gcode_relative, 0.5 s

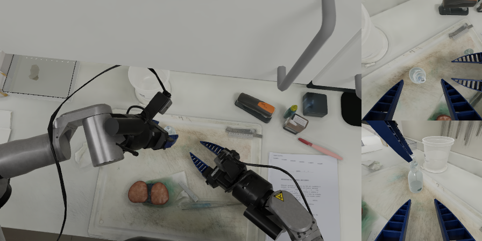R 361 -53 73, 55 77 -33, 81 -59 -1, 43. L 396 51 129, 32 -40 -86, -51 -84 20, 70. Camera 161 -22 986, 30 3 -95, 12 -99 0

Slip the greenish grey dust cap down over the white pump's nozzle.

T1 G91 G1 X-9.9 Y-25.6 Z1.9 A-0.6 B0.6 C-3.5 S42.1
T2 G91 G1 X-4.4 Y6.8 Z-2.5 A-5.1 B-8.8 C-3.5 S69.6
